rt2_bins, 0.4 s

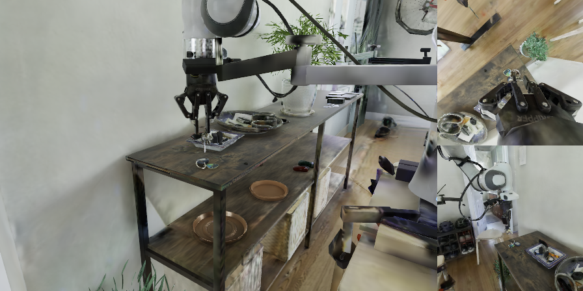R 525 186 120, 0 1 -100, 62 79 1, 25. Camera 68 758 322, 55 -77 -32, -82 -58 0

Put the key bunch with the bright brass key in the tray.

0 128 128 128 128 128 128 255
